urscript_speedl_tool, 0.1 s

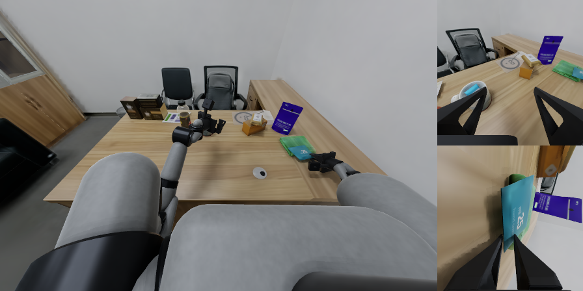R 527 527 430, -20 50 85, -12 -87 48, 20. L -5 359 532, 55 28 78, 82 0 -58, 89. Base. Camera 553, 1 72 69, 100 -1 0

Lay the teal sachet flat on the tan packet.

speedl(in_tool([0.004, 0.018, -0.012, -0.14, 0.01, 0.01]), a=5) # right
rq_move(224) # right
speedl(in_tool([0.000, 0.000, 0.000, 0.00, 0.00, 0.00]), a=5) # left
rq_move(0) # left
set_base([0.000, 0.000, 0.00])
